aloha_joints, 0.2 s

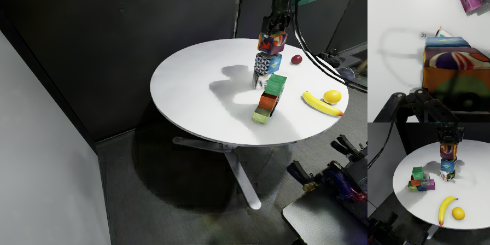R joints 1 32 -12 -89 8 120 -14, 688 -105 221, 0 0 -100, -3 100 0, 69. Camera 142 548 542, 66 -25 -71, -43 -90 -8
[0.023, 0.560, -0.216, -1.554, 0.138, 2.093, -0.246, 0.78]

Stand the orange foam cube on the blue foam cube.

[0.027, 0.550, -0.220, -1.569, 0.138, 2.097, -0.249, 0.33]
